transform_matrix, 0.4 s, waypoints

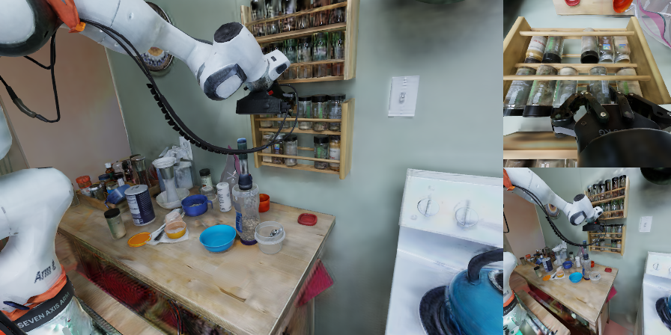R 698 -232 386, 76 0 -65, -1 100 0, 46. Camera -70 -618 519, 77 54 -35, 54 -83 -9
matrix: -0.650 -0.008 0.760 0.698 -0.007 1.000 0.004 -0.232 -0.760 -0.003 -0.650 0.386; gripper: 0.046

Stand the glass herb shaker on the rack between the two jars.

matrix: -0.644 -0.004 0.765 0.700 -0.003 1.000 0.002 -0.232 -0.765 -0.001 -0.644 0.388; gripper: 0.006
